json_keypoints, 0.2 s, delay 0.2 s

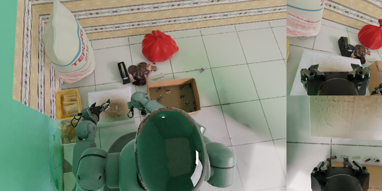R 364 23 48, 0 -12 -99, 98 19 -2, 32. L 396 293 216, 72 -14 -68, 13 -94 33, 97. Camera 12 58 1509, 31 -2 -95, -2 -100 2
{"right": {"points": [364.3, 37.6, 167.2, 339.0, 18.0, 48.7, 389.7, 27.8, 47.5]}, "left": {"points": [309.8, 309.6, 298.6, 403.5, 238.6, 235.6, 387.9, 347.7, 197.4]}}

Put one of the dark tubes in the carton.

{"right": {"points": [358.8, 33.9, 160.1, 331.4, 9.3, 43.0, 381.7, 18.9, 40.5]}, "left": {"points": [309.2, 328.8, 293.8, 404.9, 259.9, 231.5, 380.7, 365.0, 187.1]}}
